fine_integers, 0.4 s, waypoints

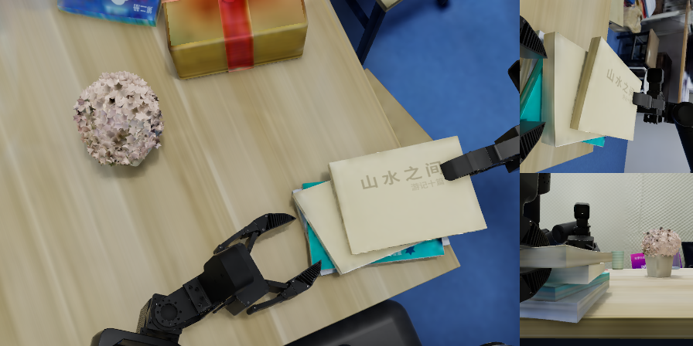R 268 -260 70, 6 100 0, -2 1 -100, 15. L 254 -26 58, 10 -90 -43, -99 -14 4, 67. Camera 216 58 901, 18 -7 -98, -38 -93 0
26762,-25984,7035,-15656,610,-347,1535,25419,-2571,5848,16563,-14040,10052,6673

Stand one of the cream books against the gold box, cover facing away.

29635,-25298,12786,-16116,-2161,-3027,0,25448,-2573,5843,16564,-14034,10056,6625
